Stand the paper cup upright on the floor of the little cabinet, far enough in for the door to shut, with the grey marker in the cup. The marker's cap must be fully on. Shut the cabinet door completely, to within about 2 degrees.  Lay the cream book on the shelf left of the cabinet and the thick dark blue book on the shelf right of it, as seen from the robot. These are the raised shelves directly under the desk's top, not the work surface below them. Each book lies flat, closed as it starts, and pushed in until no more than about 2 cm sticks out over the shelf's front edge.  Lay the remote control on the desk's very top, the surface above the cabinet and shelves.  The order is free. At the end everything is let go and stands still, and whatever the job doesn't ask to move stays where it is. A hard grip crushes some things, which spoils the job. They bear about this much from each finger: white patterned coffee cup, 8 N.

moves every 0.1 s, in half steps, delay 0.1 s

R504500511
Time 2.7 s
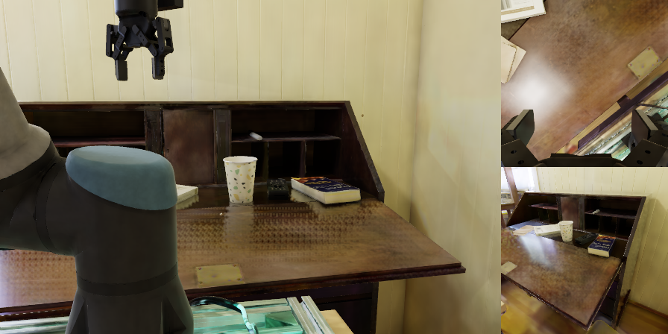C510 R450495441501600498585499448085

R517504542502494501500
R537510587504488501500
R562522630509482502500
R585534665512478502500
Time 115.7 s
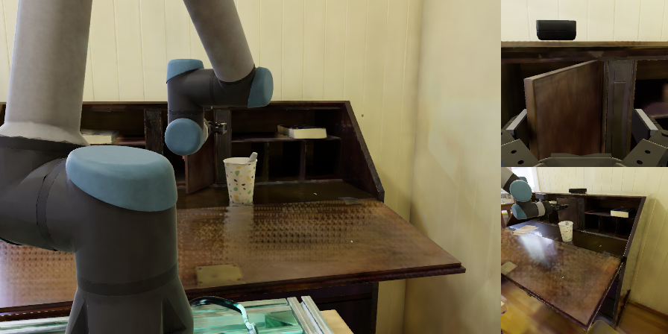C510 R468521527500500600600500500085

R531506484
R530506486
R531504484
R531504484
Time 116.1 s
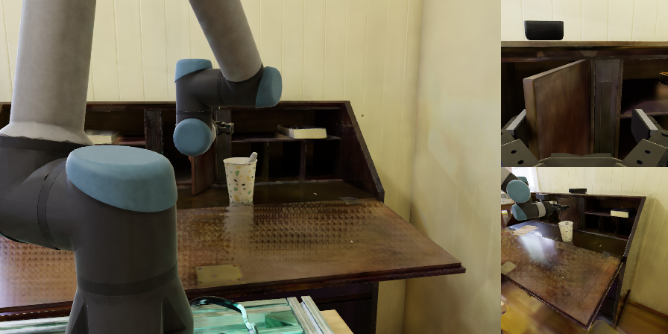C510 R473521525500500600600500500085

R520506488
R519506492
R522506492
R532506492
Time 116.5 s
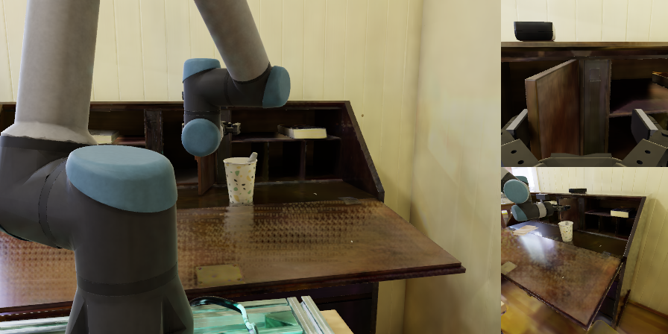C510 R476521524500500600600499500085

R532506492
R533506494
R533506494
R532506498
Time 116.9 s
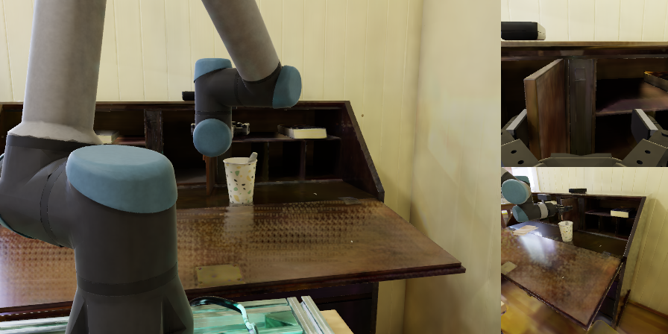C510 R483521523500500600600500500085

R533504504
R533504507
R535504505
R535504505
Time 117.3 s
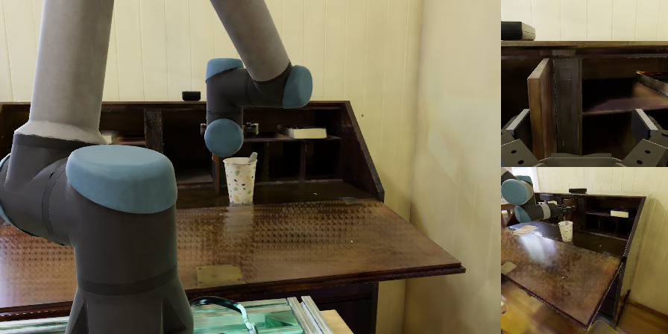C510 R489521523500500600600500500085

R533504507
R522504505
R510504503
R502504501
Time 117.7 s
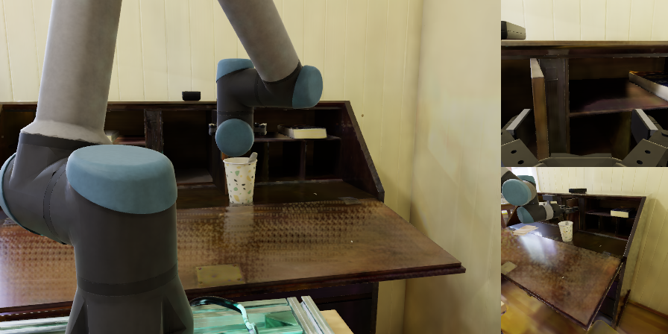C510 R493521524500500600600500500085

R502504501
R500482469
R498460436
R507442413
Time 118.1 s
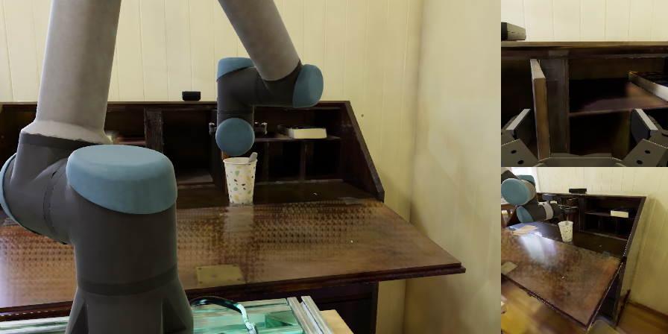C510 R493521523500500600600500500085

R517442413
R527442413
R525442412
R525442412
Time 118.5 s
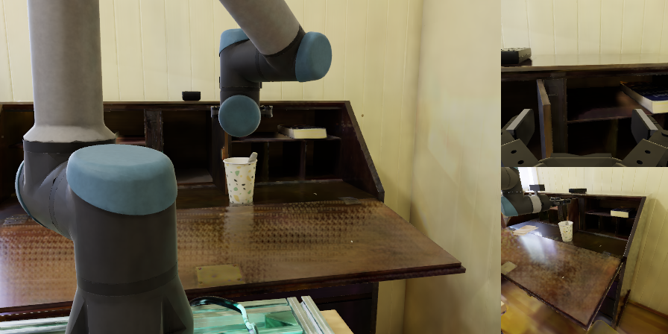C510 R497508506500500600600499500085

R524444414
R515466443
R504490473
R495506496
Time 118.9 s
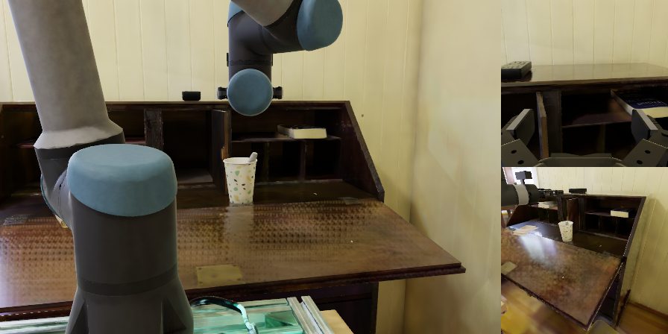C510 R501499494500500600600499500085

R497506497
R497506497
R498506499
R497504500
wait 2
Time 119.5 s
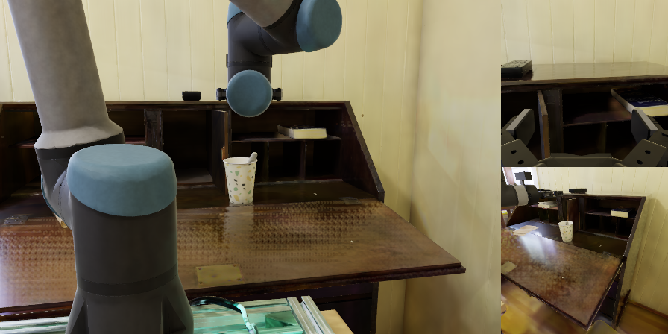C510 R500500493500500600600500500085

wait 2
R503512503
R509540508500492500500
R517582514500484500500
R520622514500474500500
R516652505499470502500
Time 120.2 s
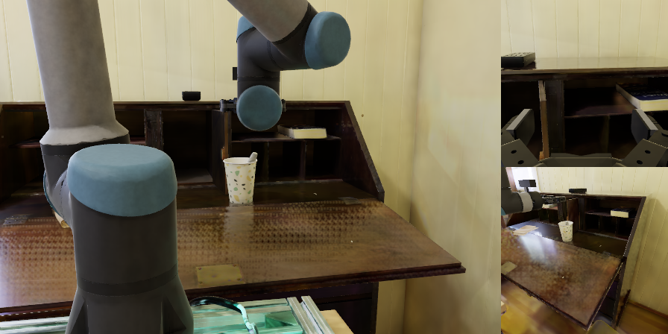C510 R502509495494500600600499506085

R508666491499468502500
R495666478499470502500
R486652470500472500500
R481624469500476500500
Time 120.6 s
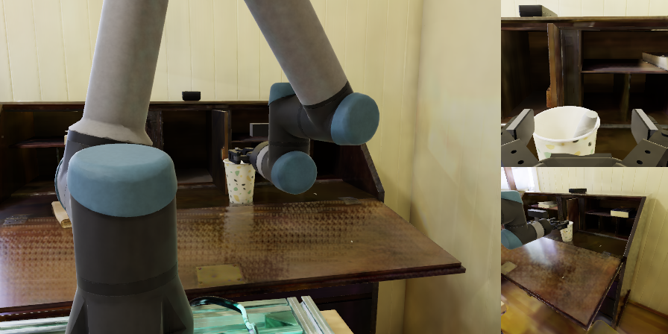C510 R503537493475500597597500525085

R486580476500484500500
R492536488500494500500
R498510496
hold
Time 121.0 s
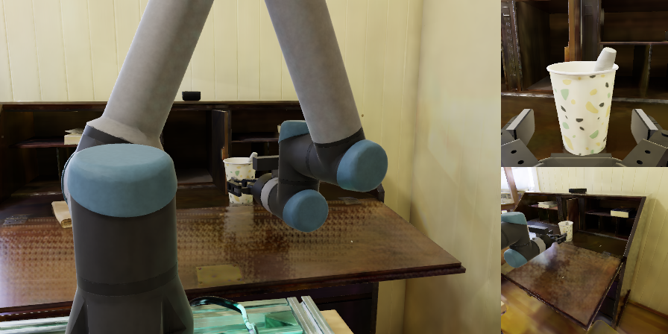C510 R501550490467500594594500533085

hold
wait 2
R497504510
R492508522
R489512530
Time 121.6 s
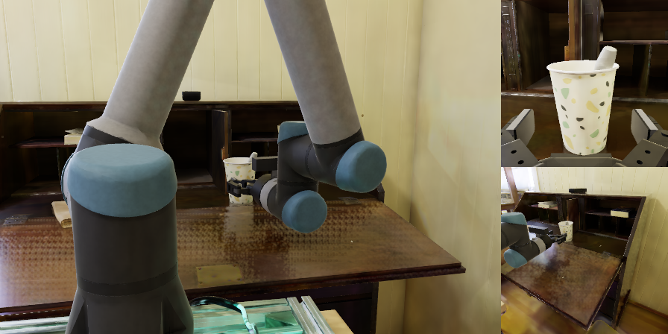C510 R500551490467500594594500533085

R492512532
R493510531
R493510533
R493508533
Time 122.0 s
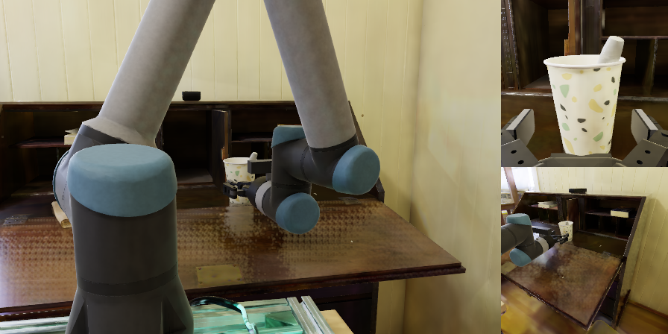C510 R498553495467500594594500533085

R497506526
R498502524
R498502524
R496500530
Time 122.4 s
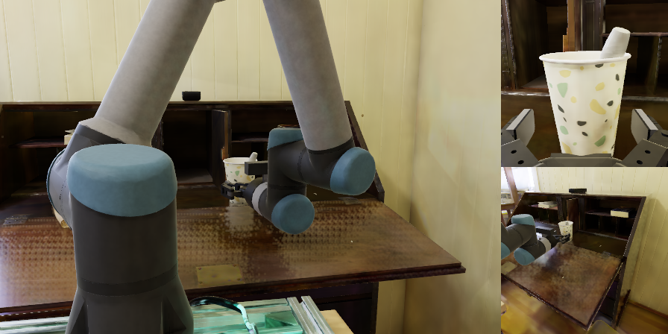C510 R496555500467500594594500533085

R496500527
R497500526
R498500522
R499500520
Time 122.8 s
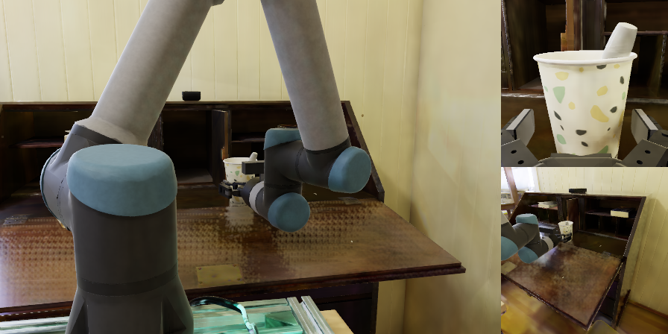C510 R495555504467500594594500533085

R498498519
R500498518
R499498517
R500500516
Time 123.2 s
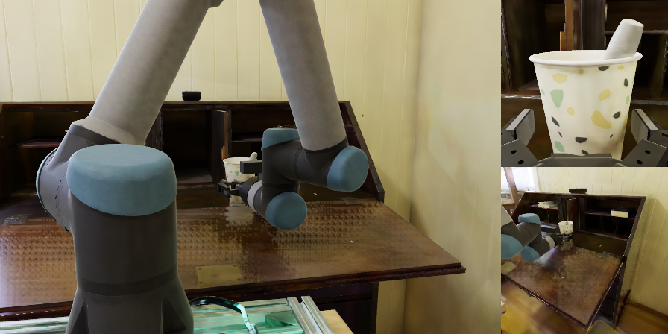C510 R494555506467500594594500533085

R500500516
R501498514
R503498513
R501498511
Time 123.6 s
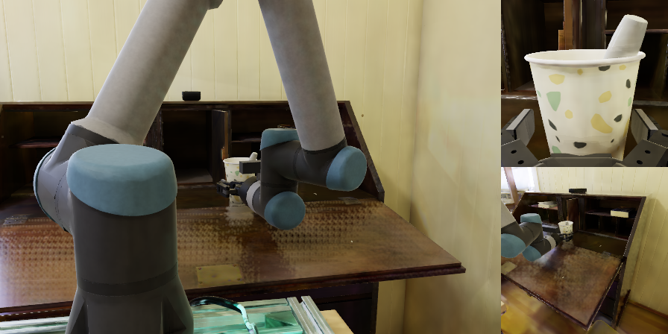C510 R493556508467500594594500533085

R502498510
R502498510
R505498507
R503498505500500500493
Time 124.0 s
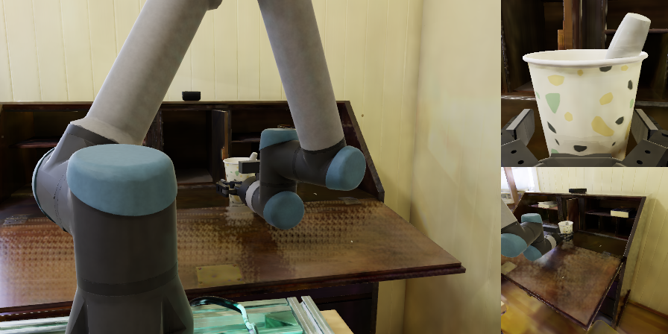C510 R493556509467500594594500533085

R505496504500500500493
R503496505500500500493
R503496503
hold
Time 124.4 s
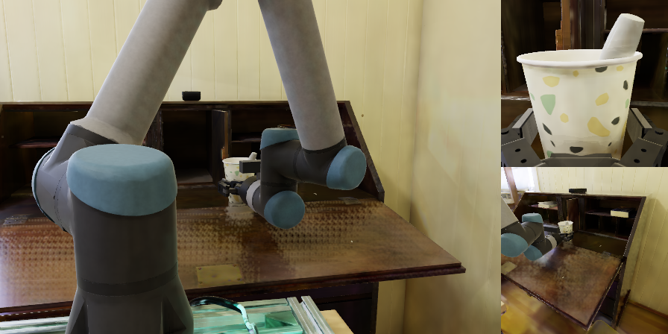C510 R494556509467501594594500533078

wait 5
R502490501
R502480501
R500482500
R500492500
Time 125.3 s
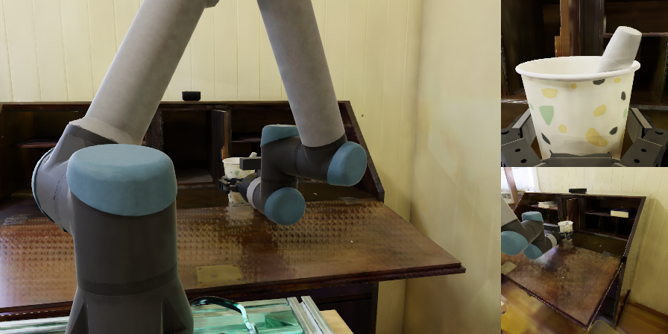C510 R494553509467501594594500533078

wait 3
R500498500
R500496500
R500494500
R500494500
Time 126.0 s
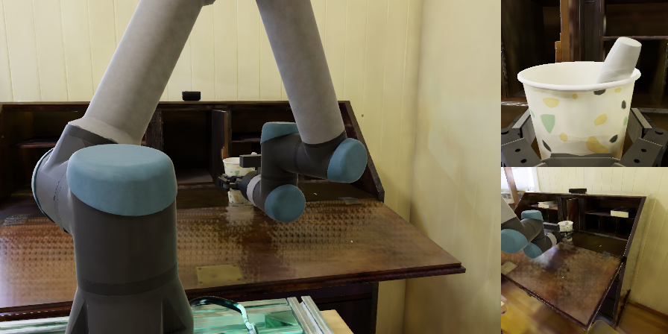C510 R494552509467501594594500533078

R500494500
R500494500
R500494500
R500494500
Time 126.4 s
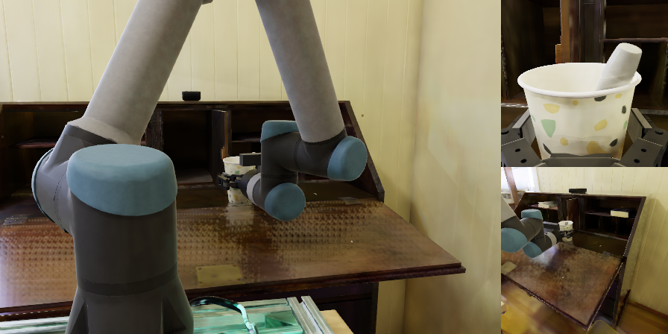C510 R494552509467501594594500533078

R500496500
R500494500
R500494500
R500492500
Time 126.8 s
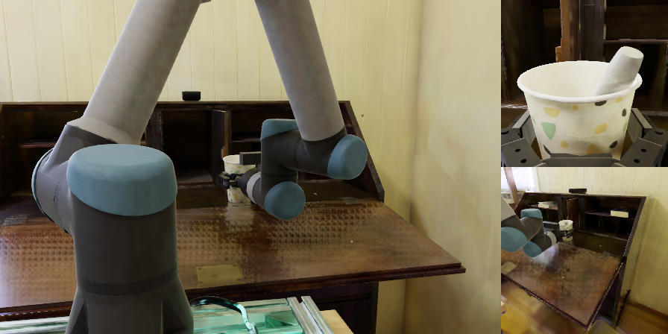C510 R494551509467501594594500533078

R500494500
R500496500
R500496500
R500494500
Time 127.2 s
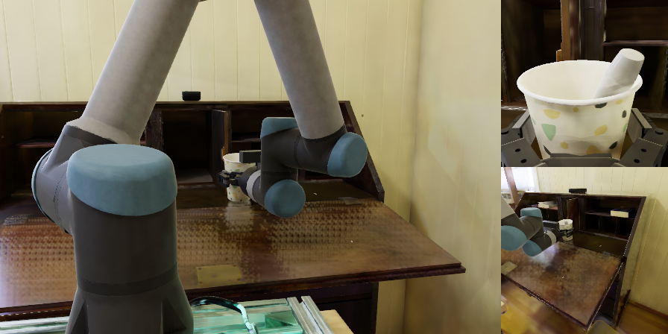C510 R494550509467501594594500533078

R500492500
R502494501
R502494501
R502494501
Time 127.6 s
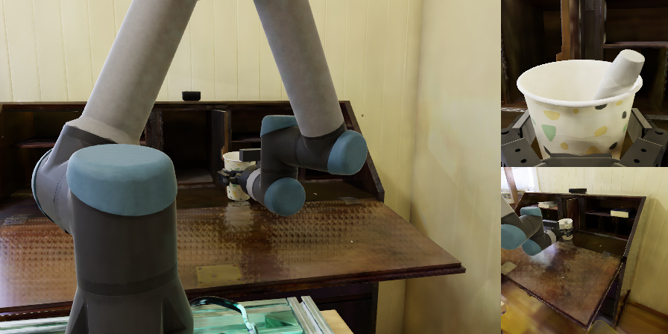C510 R494549509467501594594500533078

R500492500
R500494500
R500494500
R500496500
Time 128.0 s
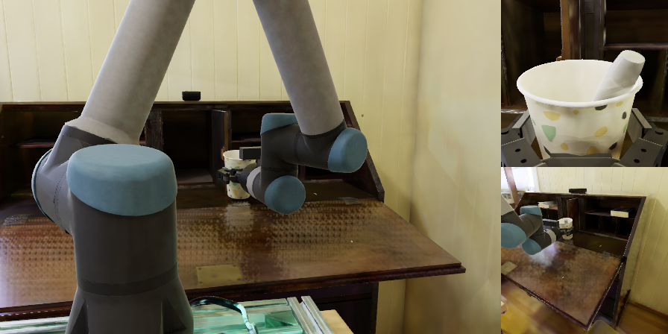C510 R494548509467501594594500533078

R500494500
R500494500
R500494500
R502494501
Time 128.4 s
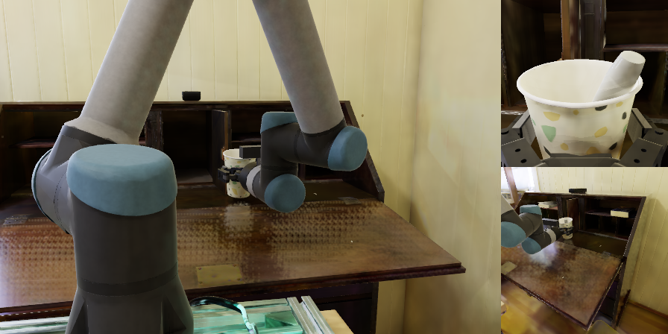C510 R494547509467501594594500533078

R502496501
R502494501
R500494500
R500492500
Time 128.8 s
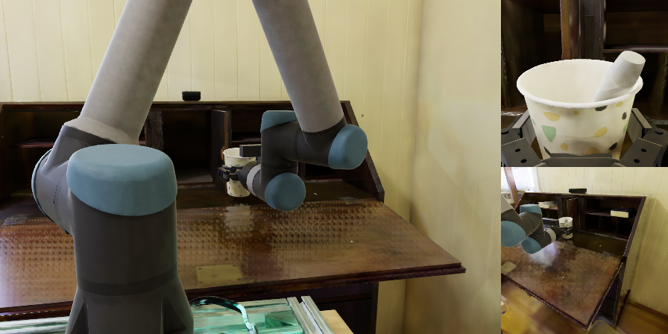C510 R494547509467501594594500533078

R500494500
R500494500
R500496500
R500494500
